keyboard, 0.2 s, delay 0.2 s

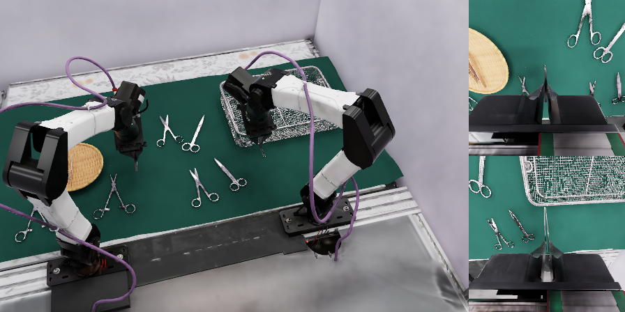R 64 878 755, -1 91 41, 97 -8 22, 7. L -283 926 745, -7 91 42, 98 -1 18, 7. Camera 1008, 0 78 62, 100 0 0

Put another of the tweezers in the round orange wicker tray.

R> a22 f3 s1 q1 x7 L> a22 r2 w2 q2 x7
